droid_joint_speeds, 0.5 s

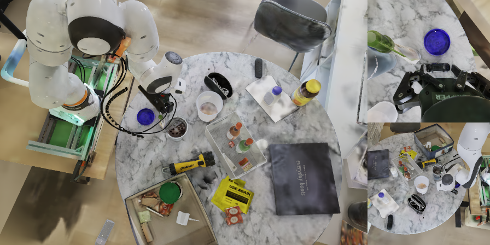R joints 19 26 -1 -151 -31 160 -2, 296 91 16, -21 -26 -94, -77 64 0, 88. Camera 498 -303 1166, -5 28 -96, 98 19 0

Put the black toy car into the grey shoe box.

[0.00, 0.00, 0.00, 0.00, 0.00, 0.00, -0.01, 0.46]
